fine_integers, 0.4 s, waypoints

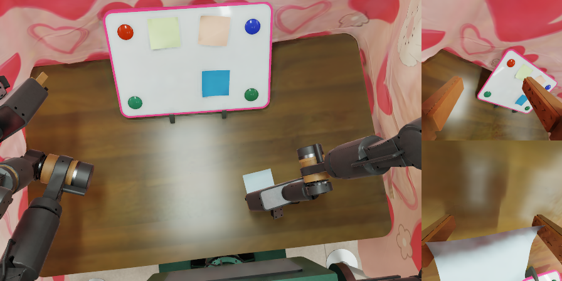R 222 -115 59, 1 29 -96, -18 94 29, 69. L 480 346 372, 73 -19 -65, 21 -84 49, 53. Camera 199 24 1132, 17 -2 -98, -11 -99 0
22177,-11472,5921,-2779,30606,4597,6934,48030,34601,37176,24866,5633,10388,5274

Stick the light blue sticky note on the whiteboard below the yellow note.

33785,-3028,5733,-3818,28825,4031,5824,48031,34591,37175,24870,5630,10384,5198
